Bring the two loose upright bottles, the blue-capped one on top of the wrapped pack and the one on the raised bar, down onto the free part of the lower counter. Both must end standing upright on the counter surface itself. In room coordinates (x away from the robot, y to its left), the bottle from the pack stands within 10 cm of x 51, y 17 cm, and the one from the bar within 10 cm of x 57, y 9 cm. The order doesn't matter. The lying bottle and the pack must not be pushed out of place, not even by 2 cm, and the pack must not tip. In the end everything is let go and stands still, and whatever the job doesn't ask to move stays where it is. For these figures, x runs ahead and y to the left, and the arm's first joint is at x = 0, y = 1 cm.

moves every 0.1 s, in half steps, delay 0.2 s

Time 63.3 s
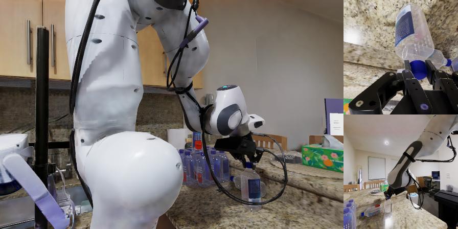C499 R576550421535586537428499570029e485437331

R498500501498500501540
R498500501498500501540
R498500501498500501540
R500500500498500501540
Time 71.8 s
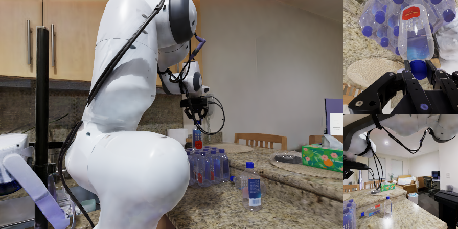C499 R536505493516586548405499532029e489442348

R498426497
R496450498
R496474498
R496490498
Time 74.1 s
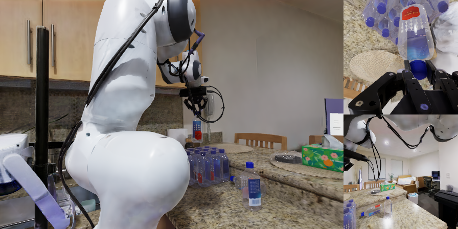C499 R536493493515587548405499533029e488441347

R519500384500506497490
R523500340499510496490
R525498314499514493490
R524502296501516492490
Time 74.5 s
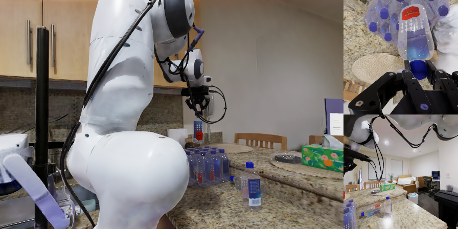C499 R539493484514587547406496535029e485439342

R522506290502518493490
R519536297502518493490
R518564306502518493490
R515606337502516493490
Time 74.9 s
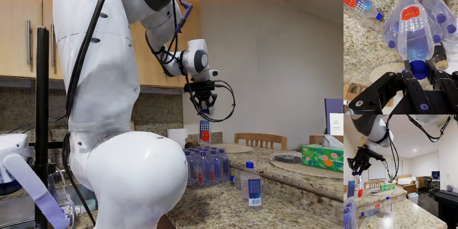C499 R543493460518588544410497543029e474436327

R511636362504516492490
R506660394505512494490
R503670416504508495490
R502672438504504495490
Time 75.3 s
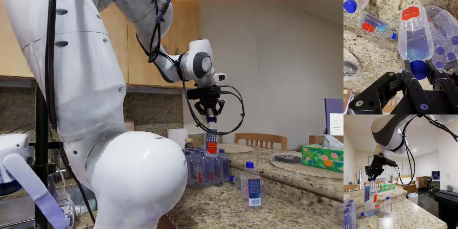C499 R545506443522588543413498549029e466437317

R504668454504502495490
R503650472
R501636484
R499600493
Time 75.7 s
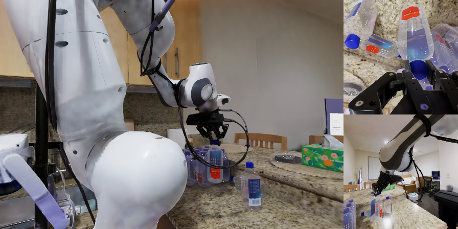C499 R546531434524587542415498553029e467437318

R501572494
R501548494
R502534493
R501522492
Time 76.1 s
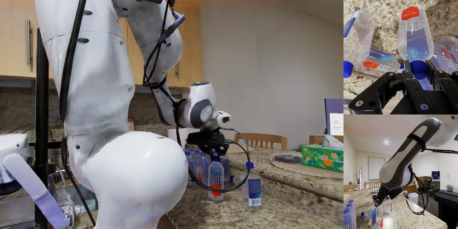C499 R546546434524587542415498553029e474436325

R500512490
R500506490
R499504488
R499502488
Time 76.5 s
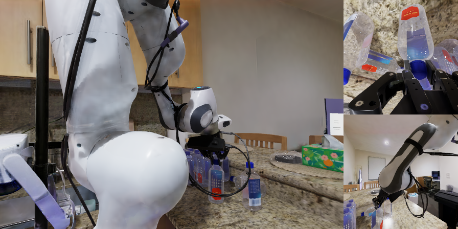C499 R546549434524587542415498553029e476436327

R499502488
R499502488
R498502491
R497500492
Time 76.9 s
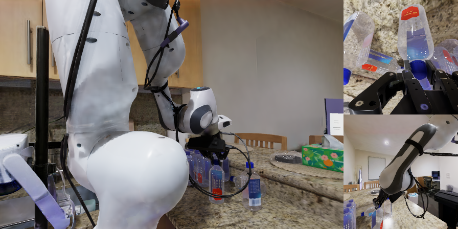C499 R546550434525587543415499552029e476436327

R497500492
R497500492
R498500494
R499500496
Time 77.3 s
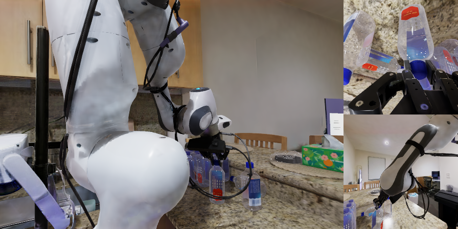C499 R546550433526586544414499552029e476436327

hold
hold
hold
hold
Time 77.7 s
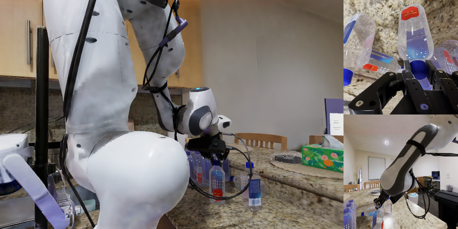C499 R546550433526586544415499552029e476436326

R498500501498500501540
R498500501498500501540
R498500501498500501540
R500498503500500500540
R496486495500500500540
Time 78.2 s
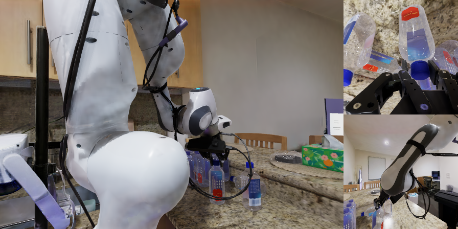C499 R546550433526586544415499552042e476436326

R493472491500500500532
R486446478500500500523
R480424465500500500514
R477408454500502497505
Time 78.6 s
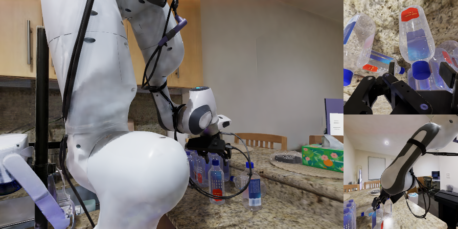C499 R545549432525587543414499552078e474436324

R475402446
R478416446
R483434452
R492462463
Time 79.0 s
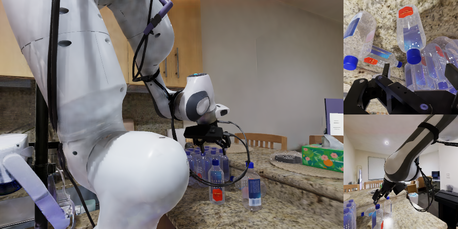C499 R542537429524587544414498550088e466437314

R499482476
R506496485
R510502490
R511502494
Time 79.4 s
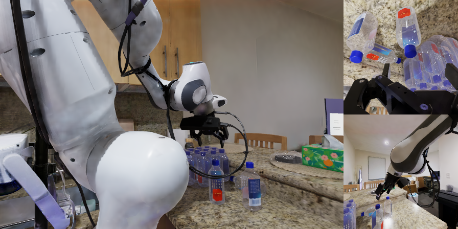C499 R539530424524586545413498550088e459439306

R511502494
R509500495
R504500499
hold
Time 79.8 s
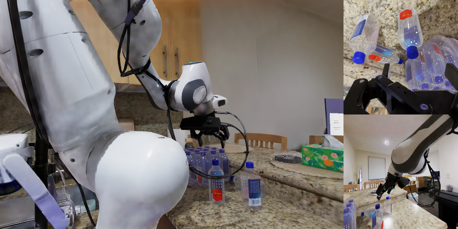C499 R540530423525586544414499551088e459439305

hold
hold
hold
hold
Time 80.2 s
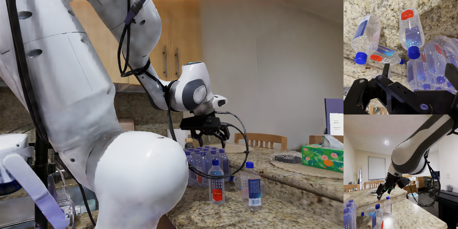C499 R540530423526586543415500552088e458439306

hold
hold
hold
hold
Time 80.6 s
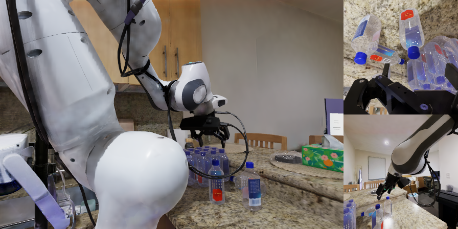C499 R540530423526586543415500552088e458439306

hold
hold
hold
hold
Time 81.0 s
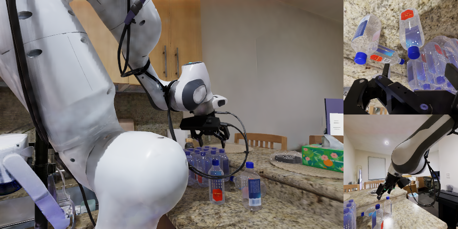C499 R540530423526586543415500552088e458439306

hold
hold
hold
hold
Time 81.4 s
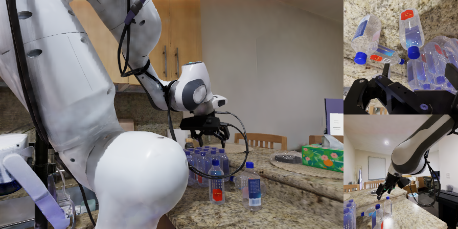C499 R540530423526586543415500552088e458439306

done
